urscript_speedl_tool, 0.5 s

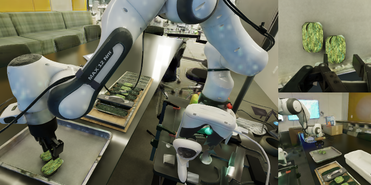R -252 492 365, 0 100 2, 85 1 -53, 48. Camera 586, 6 50 86, 99 -12 0

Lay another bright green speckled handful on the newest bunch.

speedl(in_tool([-0.018, 0.001, 0.002, 0.00, 0.00, -0.06]), a=5)
rq_move(118)
